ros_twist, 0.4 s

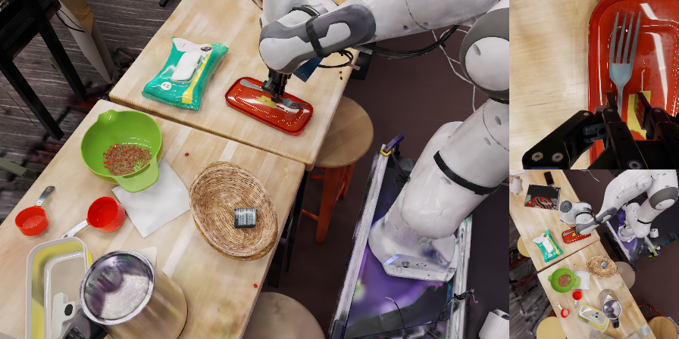R 397 -221 35, -1 1 -100, 22 97 1, 24. Camera 215 482 848, 17 -49 -86, -95 -33 -1

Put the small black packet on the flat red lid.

twist: {linear: {x: -0.007, y: 0.070, z: 0.081}, angular: {x: -0.01, y: -0.02, z: 0.11}}
gripper: {position: 0.066}
